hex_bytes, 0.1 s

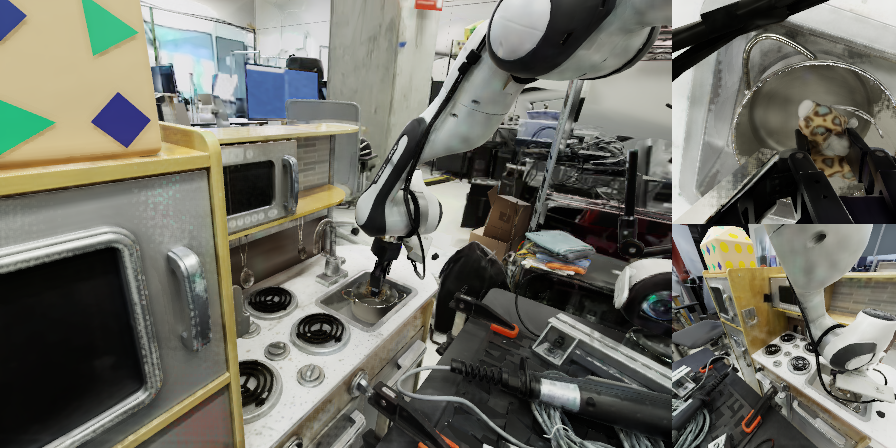R 134 482 768, -9 99 7, -38 3 -92, 32. Camera 495, 2 36 93, 100 -5 0

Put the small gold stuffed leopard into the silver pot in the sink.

804800836800800800FFA
